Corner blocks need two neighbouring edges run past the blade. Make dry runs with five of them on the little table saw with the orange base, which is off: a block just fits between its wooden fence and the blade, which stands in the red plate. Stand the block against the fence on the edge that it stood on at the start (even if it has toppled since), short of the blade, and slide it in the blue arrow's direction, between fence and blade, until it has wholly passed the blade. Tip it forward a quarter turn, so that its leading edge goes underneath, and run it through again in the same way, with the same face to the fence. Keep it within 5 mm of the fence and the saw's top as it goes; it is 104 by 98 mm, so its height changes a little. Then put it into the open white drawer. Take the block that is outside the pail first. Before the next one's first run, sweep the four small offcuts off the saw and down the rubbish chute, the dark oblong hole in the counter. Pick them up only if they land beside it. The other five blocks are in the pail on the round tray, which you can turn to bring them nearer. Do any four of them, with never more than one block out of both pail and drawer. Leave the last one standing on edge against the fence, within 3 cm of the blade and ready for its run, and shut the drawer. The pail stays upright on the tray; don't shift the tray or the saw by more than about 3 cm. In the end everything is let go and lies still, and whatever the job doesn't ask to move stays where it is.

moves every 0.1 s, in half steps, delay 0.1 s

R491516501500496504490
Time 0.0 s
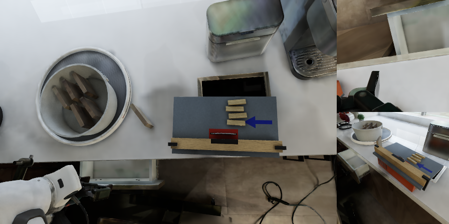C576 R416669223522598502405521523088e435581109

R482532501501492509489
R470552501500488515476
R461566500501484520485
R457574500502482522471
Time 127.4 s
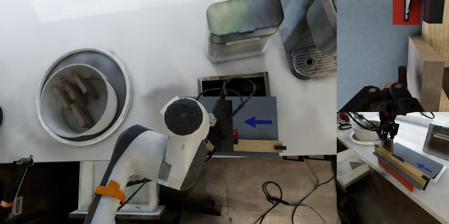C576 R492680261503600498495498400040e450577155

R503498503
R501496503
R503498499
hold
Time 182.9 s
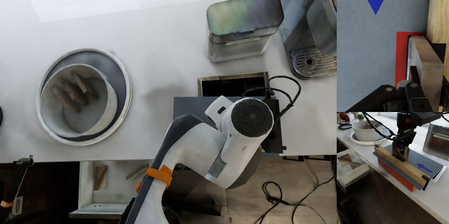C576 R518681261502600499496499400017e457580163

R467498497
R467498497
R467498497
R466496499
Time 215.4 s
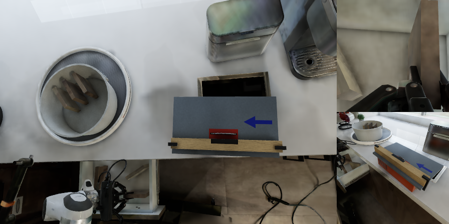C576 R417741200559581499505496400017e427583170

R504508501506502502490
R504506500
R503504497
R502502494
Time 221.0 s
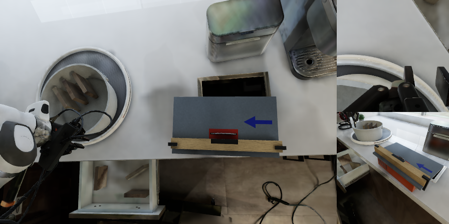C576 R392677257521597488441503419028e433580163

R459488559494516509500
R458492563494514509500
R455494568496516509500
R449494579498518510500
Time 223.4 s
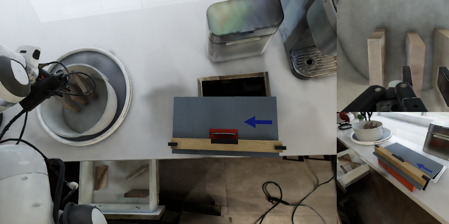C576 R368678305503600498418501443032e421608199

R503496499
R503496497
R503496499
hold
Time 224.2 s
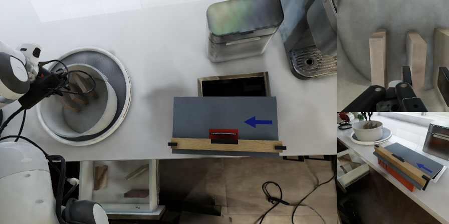C576 R369678305504600496417501444032e420611201

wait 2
R499516497
R499532497
R501548498
R500560500
R500562500
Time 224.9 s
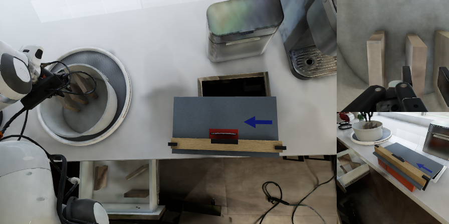C576 R368682305504600495417500444032e420612201

R502556501
R504540501
R504530501
R504526501
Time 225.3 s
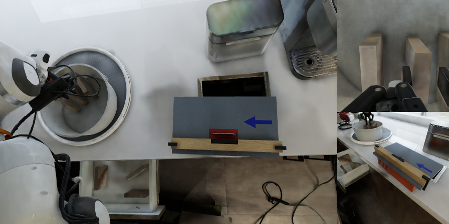C576 R368689305504600494418500443032e420613202

R504524501
R504526500
R506522500
R506522500
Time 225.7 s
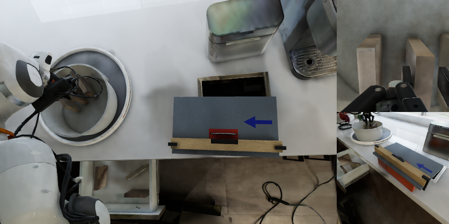C576 R368692305504600494418500443032e420613202

R506522502
R504520501
R504516501
R504512501
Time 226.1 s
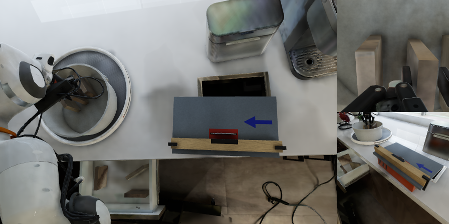C576 R368694305504600494418500443032e420613202

R504508501
R504506501
R504504500502500501468
R504500495502500501468
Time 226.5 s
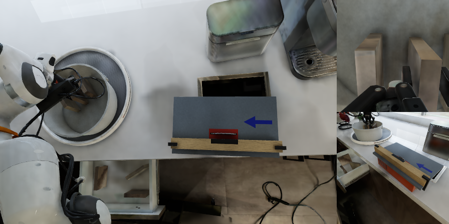C576 R368695305503600495418500443029e420613202

R502496494500500500471
R502494494500500500480
R502492494500500500483
R499494497500500500483
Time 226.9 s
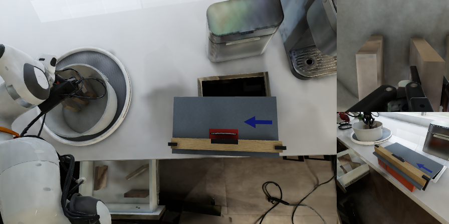C576 R369696305503600495418500443017e421612202

R498496499500500500483
hold
hold
hold
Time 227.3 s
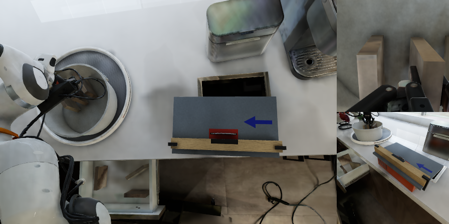C576 R369695305503600496418500443017e421611202

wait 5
R504482500
R507464499
R521430491
R531398482
R544374470
R550362462
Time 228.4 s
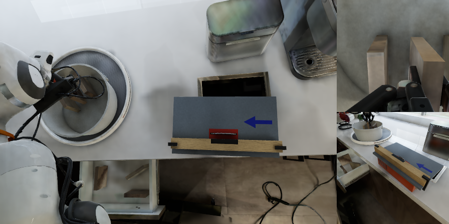C576 R372684304503600497417501444017e423607199

R555364455
R555374449
R561400449496494500490
R567424452495492502490
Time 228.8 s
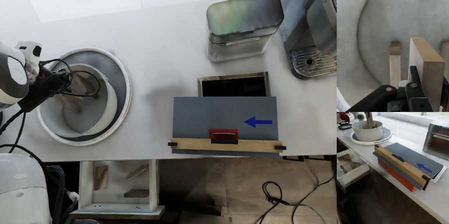C576 R380664300504600498417502444017e427599193

R580458457495488502490
R590480459495484502490
R581494464495486502490
R581500466497484503490
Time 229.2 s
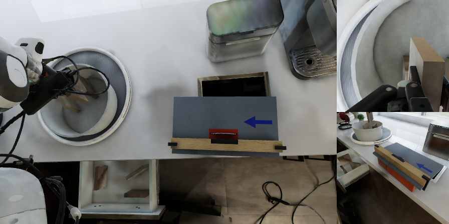C576 R393658296505600496420502440017e432593187

R581502470499484504490
R587500472500482504490
R570498476500486504490
R572498475502486505490
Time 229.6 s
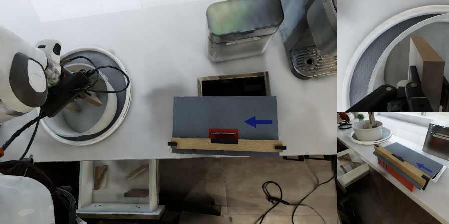C576 R404659294505600495424501435017e436589183

R574498476503484503490
R583498475503482503490
R569498478502486505490
R571496479502486505490
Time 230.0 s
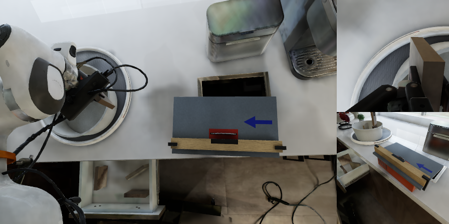C576 R416659291506600495428501430017e439586178

R575496479502484505490
R584498480502482505490
R568496482502486505490
R569496483504486506490
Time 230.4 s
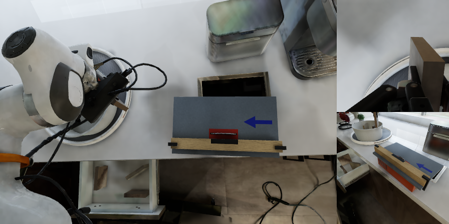C576 R428659289506600495433500426017e442584174

R572496482504484506490
R581496481504484506490
R567496484504486506490
R569496485504486506490
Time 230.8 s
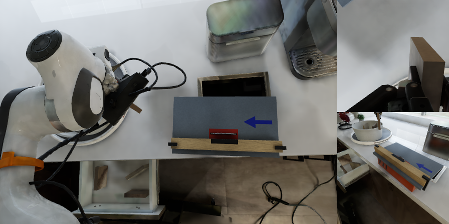C576 R442660286506600495438500421017e444582170

R572498486504484506490
R580498485504482506490
R565496488505486504490
R568496486505486504490
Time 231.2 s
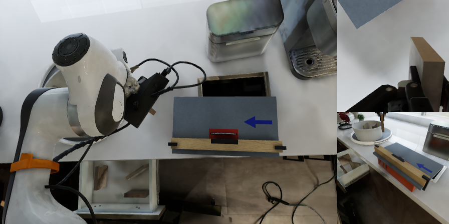C576 R453660284506600495443500418017e446581168

R570496487505484504490
R581496485504482506490
R567496488504486506490
R569498489505486504490
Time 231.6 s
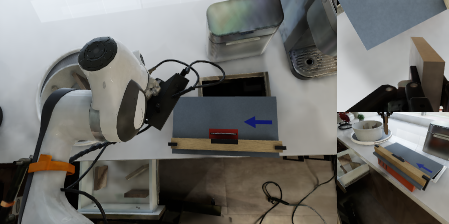C576 R466661281506600495449499414017e448580166

R571498490505484504490
R580498489505482504490
R566498492505486504490
R570498492505486504490
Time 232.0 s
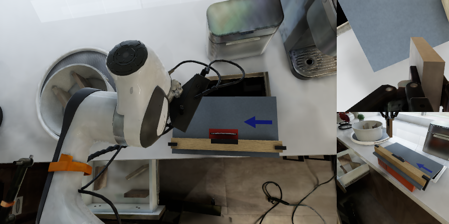C576 R476661279507600496454499411017e450580165

R573498491505484504490
R582500490505482504490
R567498495505486504490
R569500495505486504490
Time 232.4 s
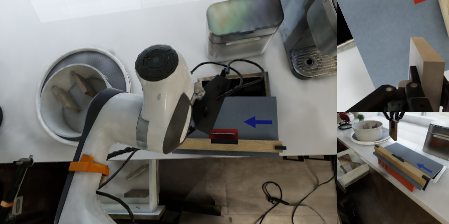C576 R490662276507600496461499408017e452580165

R572502497505484504490
R582504499505482504490
R570504502505486504490
R574506504505486504490
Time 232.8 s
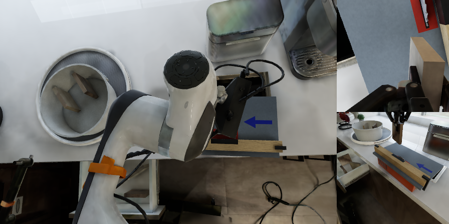C576 R502662273507600496467499406017e454580165

R578504505505484504490
R586502507505484504490
R574500510505486504490
R576500514505486504490
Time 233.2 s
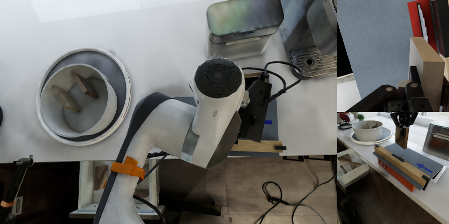C576 R511664270507600496472498404017e456581165

R583500514505484504490
R592500513505482504490
R578500514505486504490
R582500516505486504490
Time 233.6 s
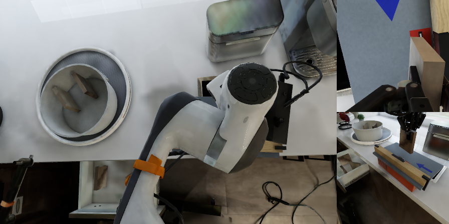C576 R524664268506600497479498402017e460582167

R585500515506484502490
R594500514506482502490
R580500515506486502490
R583502514506486502490
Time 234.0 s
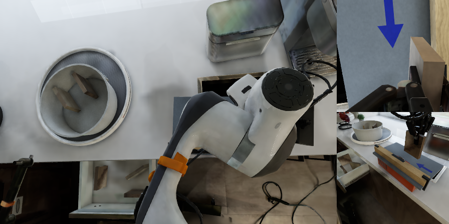C576 R535665266506600497485498401017e463584169

R587504514504484501490
R583504514504484501490
R576516514503486503490
R566528514503488503490
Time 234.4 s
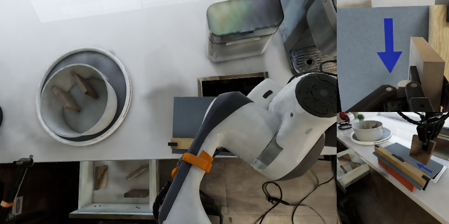C576 R546667264506600498491498400017e467587172

R546542514501490503490
R531548515501492503490
R519542516504494501490
R511532509
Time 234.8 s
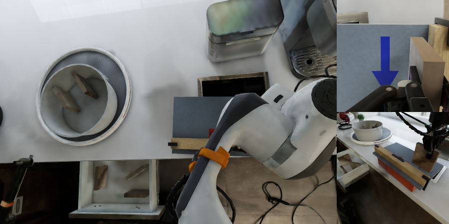C576 R552674263505600496495496400017e471589175

R507520499
R504512491
R503508488
R499502491
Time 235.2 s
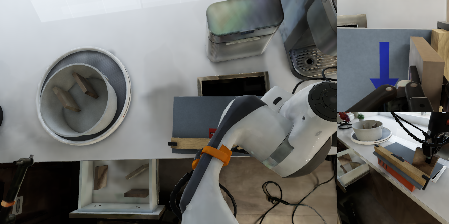C576 R553678262506600496495496400017e471590176

R496498490
R494496489
R493496486
R493496486
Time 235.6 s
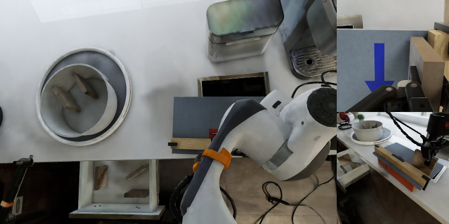C576 R552679260505600496495496400017e471589174

R493494491
R496492494
R498492499
R500492500
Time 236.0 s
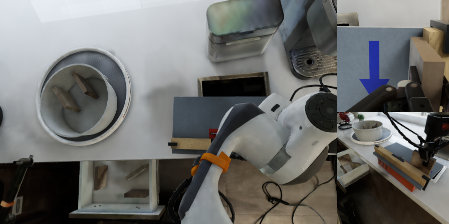C576 R552679259505600496495496400017e470588173

R501492503
R501492503
R499492502
R497494501
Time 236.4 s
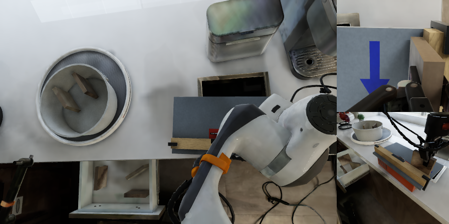C576 R552679259505600498496498400017e470588173

R497496501
hold
hold
hold
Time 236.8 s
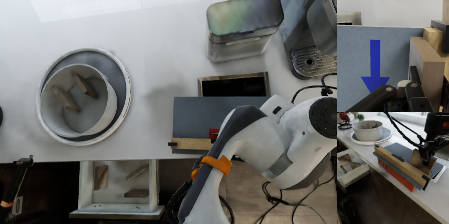C576 R552678259505600499496499400017e470587172

hold
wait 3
R496504500
R489504500
R483506500499502502490
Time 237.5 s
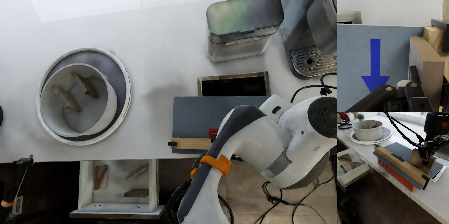C576 R551678259505600499497499400017e469587172

R479506498
R477504497
R479502498
R484498498
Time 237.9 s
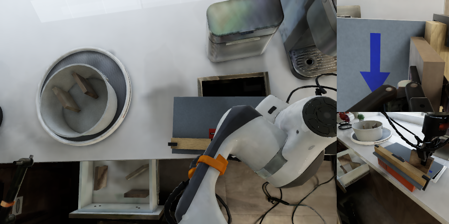C576 R549680259504600498498498400017e469587172

R490498498
R493496497
R494498498
R496498499
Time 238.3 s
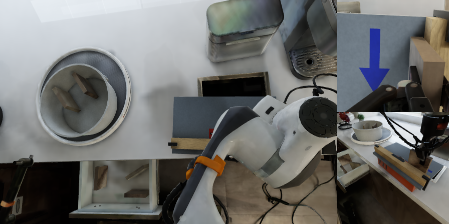C576 R548680259504600498498499400017e468587172

R496498499
hold
hold
R493500501
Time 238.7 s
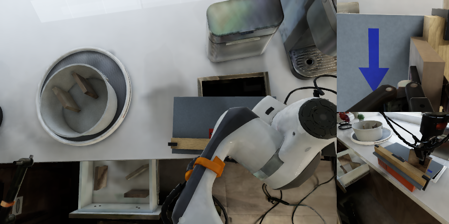C576 R548679259504600499496499400017e468586171

R489500500502500501490
R491500501
R494500500
hold
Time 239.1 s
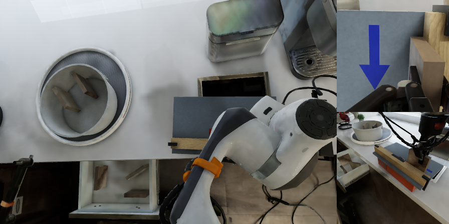C576 R547679259504600499496499400017e468586171

hold
R496500500
R491500501
R487500501
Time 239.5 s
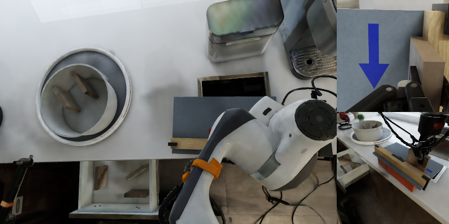C576 R546679258504600499496499400017e467586170

R482500501
R478500502
R476500501
R474498500
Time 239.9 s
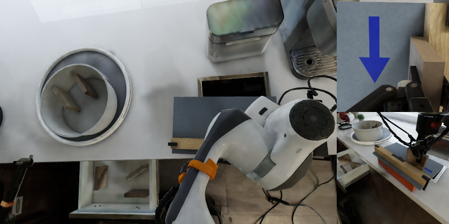C576 R543679259504600499495500400017e466585169

R472498500
R470498499
R468498498
R467498497
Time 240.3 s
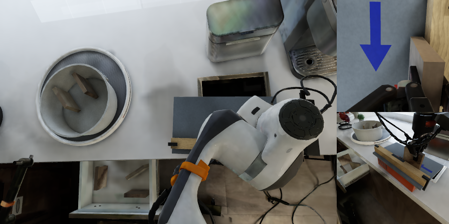C576 R538679259503600500495500400017e464584168

R467498497
R467498497
R467498497
R464498498
